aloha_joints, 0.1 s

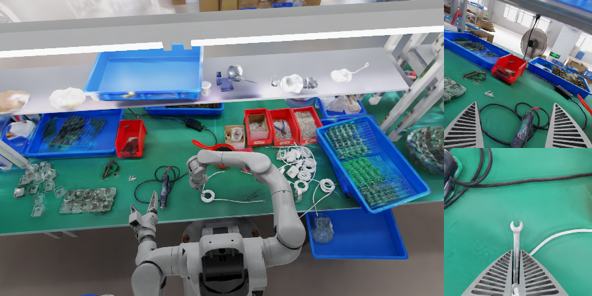R joints 16 -4 -108 -72 152 -41 -57, 471 103 55, 12 6 -99, 45 -89 0, 9. L joints 143 -2 -20 -163 -41 18 14, 346 361 232, 91 22 -35, 33 -89 30, 119. Camera -148 -3 1407, 54 -3 -84, -8 -100 -2
[2.502, -0.031, -0.354, -2.846, -0.721, 0.311, 0.238, 0.99, 0.271, -0.066, -1.879, -1.262, 2.653, -0.716, -0.993, 0.07]

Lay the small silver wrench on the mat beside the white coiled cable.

[2.503, -0.030, -0.354, -2.846, -0.721, 0.311, 0.238, 0.99, 0.276, 0.045, -1.930, -1.147, 2.672, -0.693, -0.947, 0.00]
